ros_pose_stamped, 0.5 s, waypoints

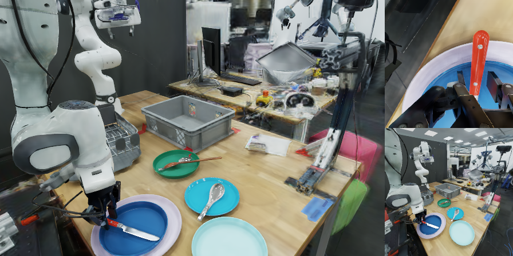R 304 4 40, 0 1 -100, 78 62 1, 35. Camera 238 -531 540, 50 75 -43, 81 -58 -5
pose: {position: {x: 0.3043, y: 0.0039, z: 0.0396}, orientation: {x: -0.434, y: -0.901, z: -0.006, w: 0.002}}
gripper: {position: 0.0354}

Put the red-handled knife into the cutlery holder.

pose: {position: {x: 0.3082, y: -0.0005, z: 0.0261}, orientation: {x: -0.435, y: -0.900, z: -0.001, w: 0.002}}
gripper: {position: 0.0356}
